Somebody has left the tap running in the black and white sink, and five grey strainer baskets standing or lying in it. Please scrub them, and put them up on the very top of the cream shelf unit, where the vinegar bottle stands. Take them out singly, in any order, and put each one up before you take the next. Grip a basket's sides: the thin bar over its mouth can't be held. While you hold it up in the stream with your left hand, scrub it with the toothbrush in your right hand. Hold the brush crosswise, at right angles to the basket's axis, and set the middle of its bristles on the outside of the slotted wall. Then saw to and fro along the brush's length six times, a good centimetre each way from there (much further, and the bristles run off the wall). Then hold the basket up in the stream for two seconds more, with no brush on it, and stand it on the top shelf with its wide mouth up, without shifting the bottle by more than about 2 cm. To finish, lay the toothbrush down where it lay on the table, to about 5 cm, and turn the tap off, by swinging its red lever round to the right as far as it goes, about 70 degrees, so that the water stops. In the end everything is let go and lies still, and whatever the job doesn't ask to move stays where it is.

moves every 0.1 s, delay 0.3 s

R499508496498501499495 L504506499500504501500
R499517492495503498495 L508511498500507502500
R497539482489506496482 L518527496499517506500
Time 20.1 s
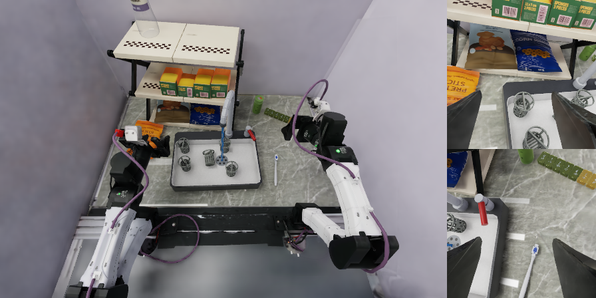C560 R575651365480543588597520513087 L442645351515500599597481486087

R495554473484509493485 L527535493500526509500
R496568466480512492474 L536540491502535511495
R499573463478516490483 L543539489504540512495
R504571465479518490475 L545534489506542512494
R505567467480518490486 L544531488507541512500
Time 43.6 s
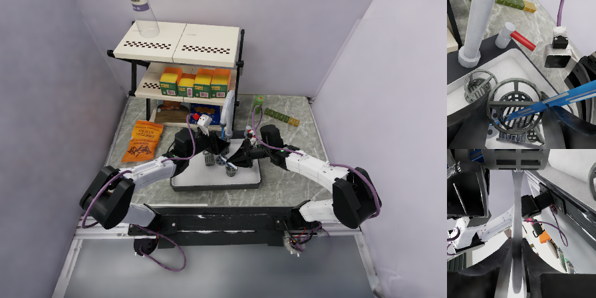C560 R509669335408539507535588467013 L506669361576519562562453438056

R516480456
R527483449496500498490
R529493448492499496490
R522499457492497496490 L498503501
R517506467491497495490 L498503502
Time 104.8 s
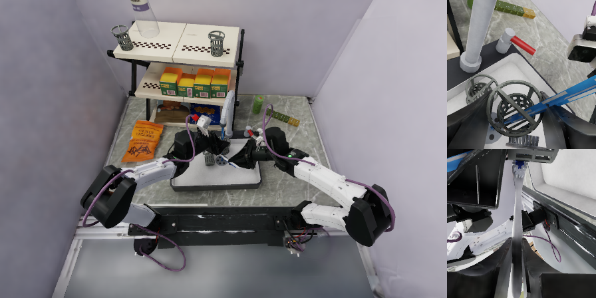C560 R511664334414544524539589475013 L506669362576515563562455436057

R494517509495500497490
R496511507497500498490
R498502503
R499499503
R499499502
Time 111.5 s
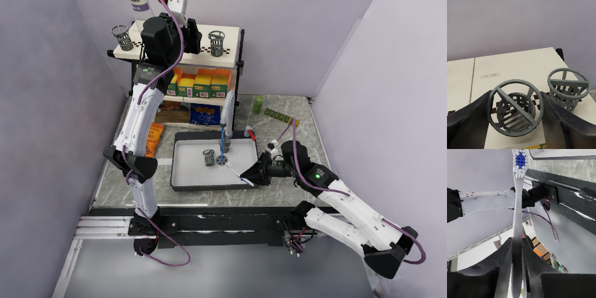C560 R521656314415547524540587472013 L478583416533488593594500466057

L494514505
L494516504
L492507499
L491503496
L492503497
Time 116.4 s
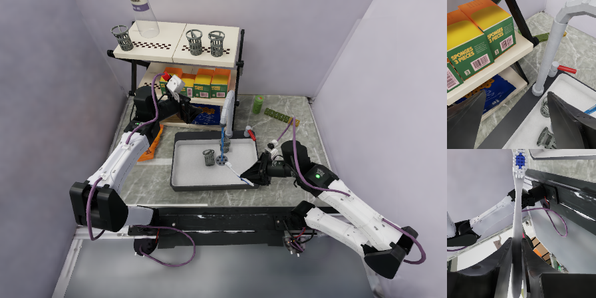C560 R521656314415547524540587472013 L480635380577512563564496423076

L546565484503522503500
L544558484504522503500
L542553484505521502500
L535539486505518501500
L528530487505515500500
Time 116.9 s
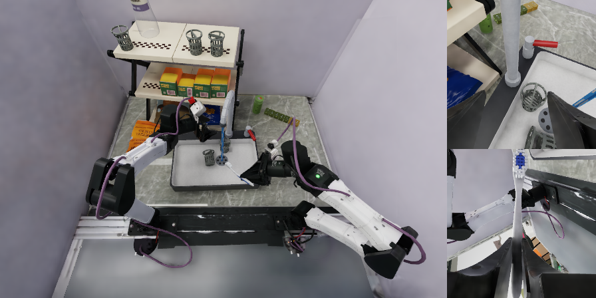C560 R521656314415547524540587472013 L496664375589518542544495410076

L520517488505512500500
L516509489505510499500
L512505489504509500500
L509503489503508500500
L508503489502507500500
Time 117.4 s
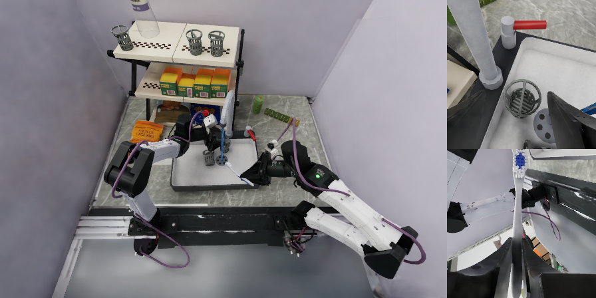C560 R521656314415547524540587472013 L506679373593520530531496405076

L507502490501506500500
L507503490501506500500
L507504490500506500500
L506503491500505500500
L504503493500504500500
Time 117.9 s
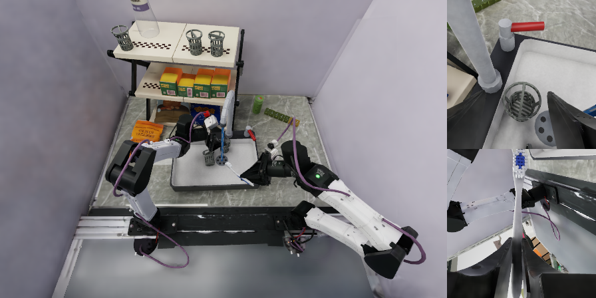C560 R521656314415547524540587472013 L507679373594519528529498404076

L501501496
hold
hold
hold
hold
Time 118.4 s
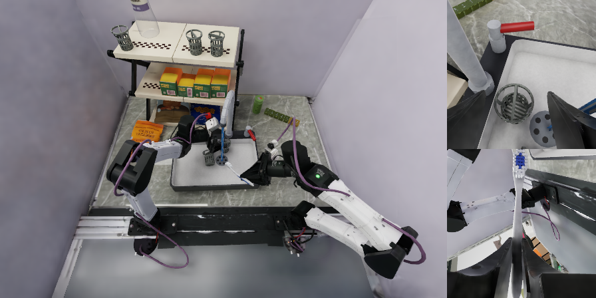C560 R521656314415547524540587472013 L509680371595519523524498403076

L503506503
L506512505
L511522508
L514528510
L511524510
L507518510503497499500
L503506510504496499500
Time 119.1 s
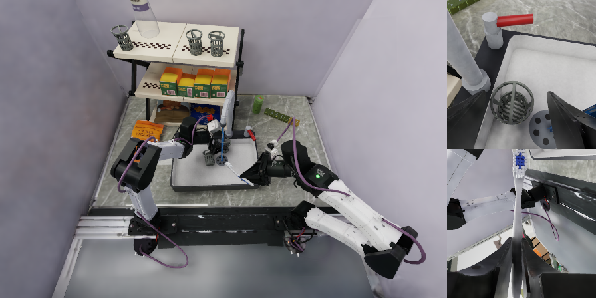C560 R521656314415547524540587472013 L510686371596520521522497403076

L502500509504496499500
L501499507503497499492
L500499506502497499492
L500500505501497500493
L500500505500497500500
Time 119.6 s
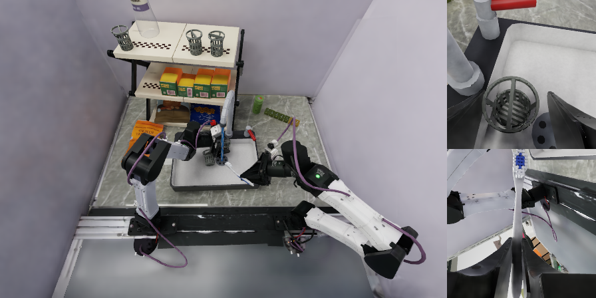C560 R521656314415547524540587472013 L512693371596520521522497402076

L500499505500497500500
L500499505500497500500
L500499504500497500460
L500500503500498500460
L500500502500499500460
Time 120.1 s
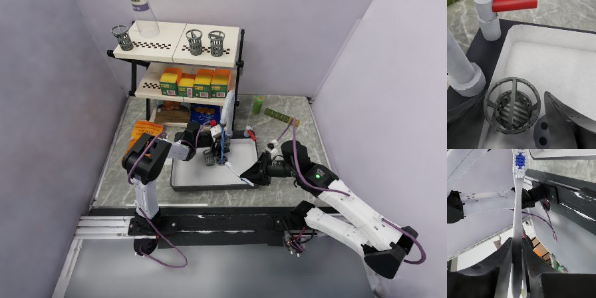C560 R521656314415547524540587472013 L513693372596519522522498403069

L500500501499499500460
L500500501499500500460
hold
hold
hold
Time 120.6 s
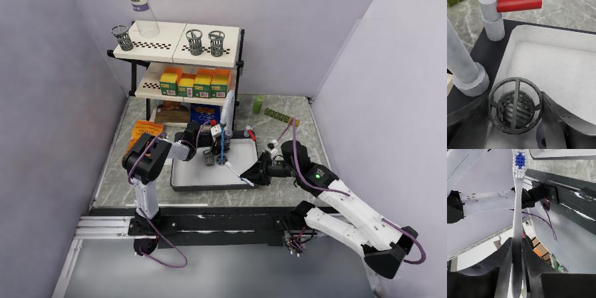C560 R521656314415547524540587472013 L513693373595519524524499403057

hold
L500496500
L500493500
L499481499498498499490
L499469498497496499490
L496461493490489496490
L493453489486482492490
L490456484481476490490
L487467481476472489490
